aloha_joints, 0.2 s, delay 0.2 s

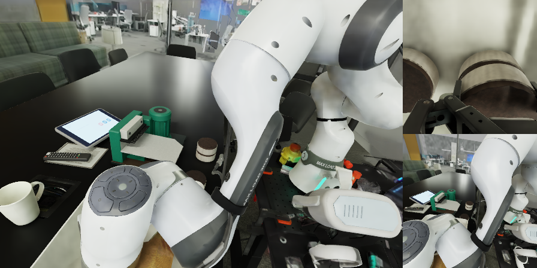R joints 33 48 2 -98 -20 153 53, 574 392 58, 17 -2 -99, 4 100 -1, 80. Camera 429 561 583, -1 -86 -52, -99 -6 13
[0.575, 0.837, 0.040, -1.706, -0.344, 2.675, 0.927, 0.90]

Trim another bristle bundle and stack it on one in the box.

[0.573, 0.827, 0.043, -1.719, -0.344, 2.683, 0.928, 1.00]
